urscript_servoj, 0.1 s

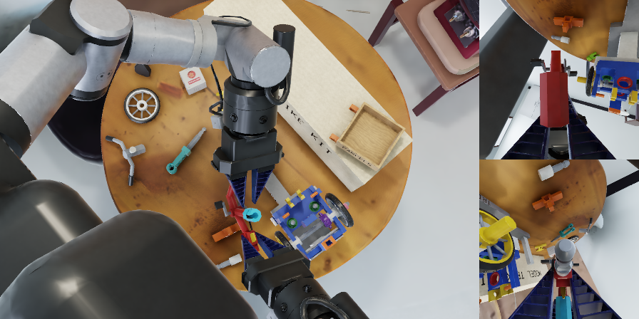R joints -4 -37 40 -98 -76 42 42, 205 -19 175, 6 72 -69, -85 40 34, 22. L joints -55 33 -68 -57 114 75 -2, 247 34 218, -51 -51 -69, 85 -40 -34, 22. Camera 166 -33 1312, 11 12 -99, 74 -67 0
servoj([-0.0769, -0.6456, 0.6949, -1.7036, -1.3292, 0.7276, 0.7274]) # right
rq_move(200) # right
servoj([-0.9529, 0.5727, -1.1816, -0.9868, 1.9984, 1.3163, -0.0331]) # left
rq_move(201) # left

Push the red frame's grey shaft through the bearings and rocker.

rq_move(255) # right
servoj([-0.9388, 0.5573, -1.1907, -0.9888, 1.9883, 1.2941, -0.0352]) # left
rq_move(202) # left
